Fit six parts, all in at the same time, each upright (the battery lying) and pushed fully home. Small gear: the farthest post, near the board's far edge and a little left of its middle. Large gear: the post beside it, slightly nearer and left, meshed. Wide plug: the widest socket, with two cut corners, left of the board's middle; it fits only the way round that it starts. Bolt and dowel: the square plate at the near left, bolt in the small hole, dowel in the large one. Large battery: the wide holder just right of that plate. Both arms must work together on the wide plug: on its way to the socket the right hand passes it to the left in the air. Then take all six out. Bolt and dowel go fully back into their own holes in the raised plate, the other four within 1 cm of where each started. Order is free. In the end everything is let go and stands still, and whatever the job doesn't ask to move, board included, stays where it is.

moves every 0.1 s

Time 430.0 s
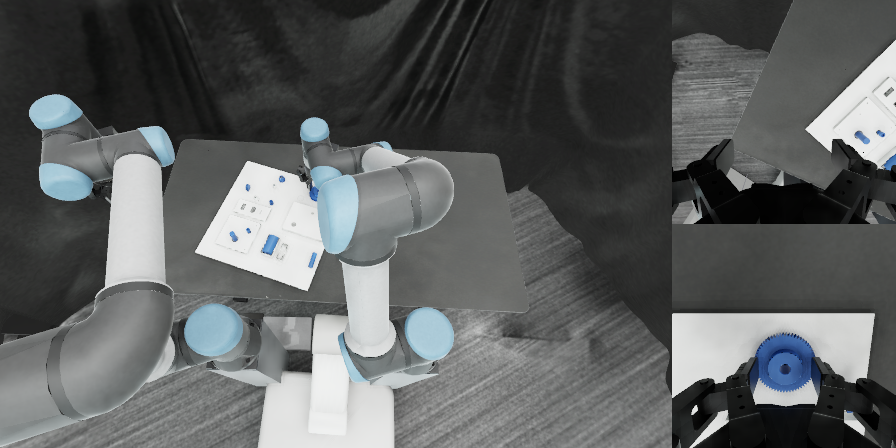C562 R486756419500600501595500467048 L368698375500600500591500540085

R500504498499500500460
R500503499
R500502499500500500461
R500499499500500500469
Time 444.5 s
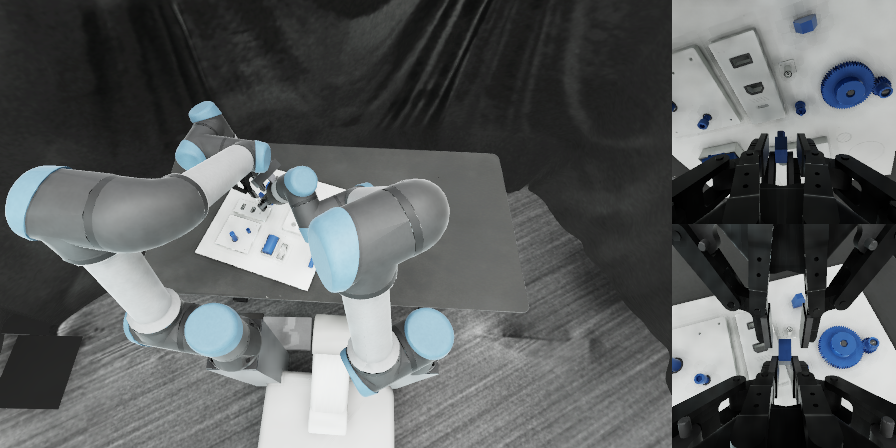C562 R445742402454582534559500581011 L439741406535590475558501581026

L499501498499500500474
L499500499500500500474
hold
L500500500500500500482
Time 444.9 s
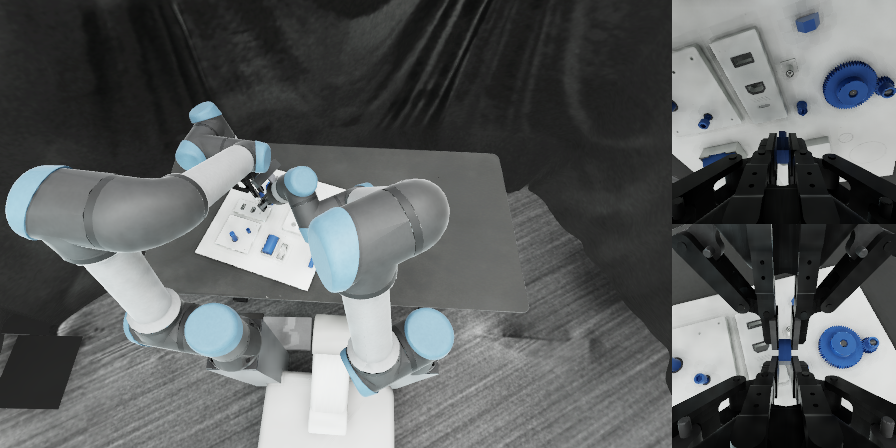C562 R445742402454582534559500581011 L439741406535590474558501581011

L500499500500500500489
L499499500500500500489
L499499500500500500489
R500499500500500500515
R500499500500500500515
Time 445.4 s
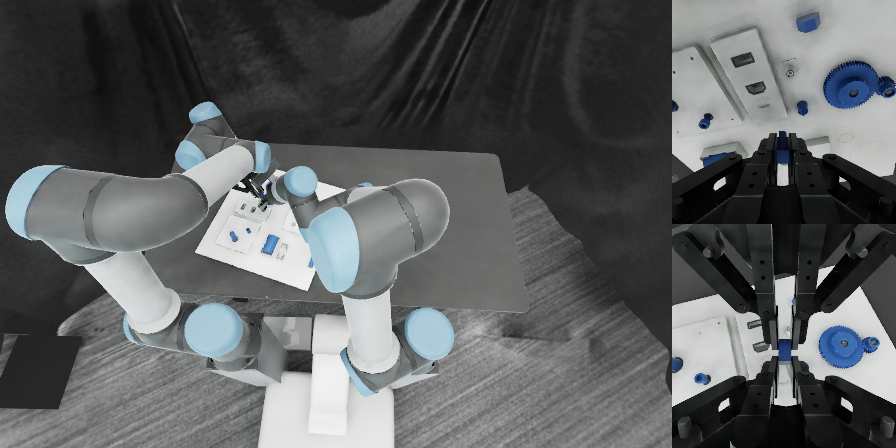C562 R445742402454582534559500581011 L439741406535590474558501581011

R500499500500500500515
R500499501500500500515
R503494498500500500512
R506489496
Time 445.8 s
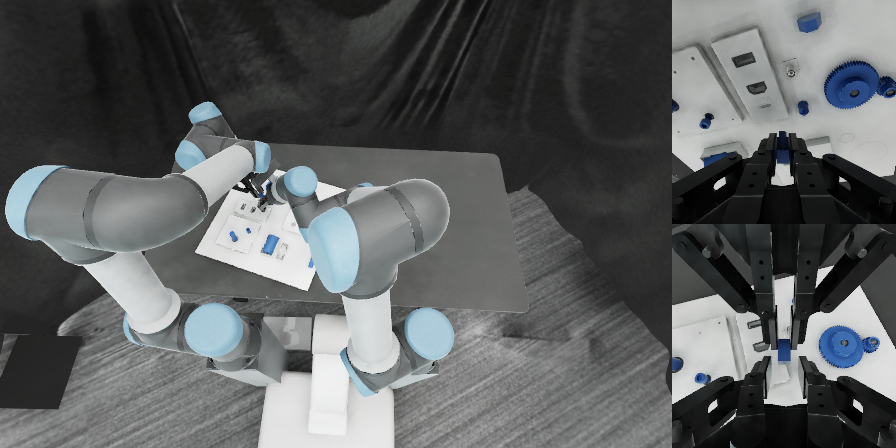C562 R445742402454582533559500581026 L439741405535590474558501581011

R513476490500501500500
R520465484
R524467478496508498500 L500500501500505500490
R526471473492514497500 L499501501499509499490
